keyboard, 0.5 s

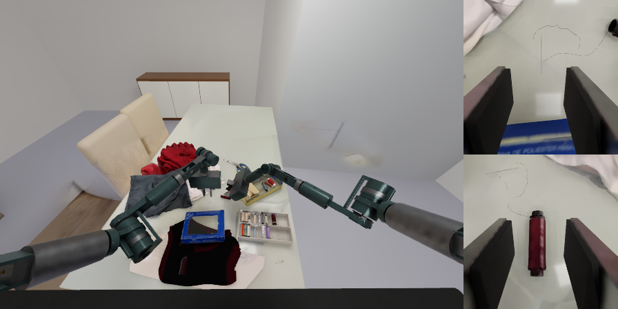R -19 715 516, -59 79 16, 24 -1 97, 30. L -124 705 497, 0 100 -1, 100 0 -3, 30. Base. Camera 780, 0 66 76, 100 0 0

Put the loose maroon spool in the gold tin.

R> a2 f17
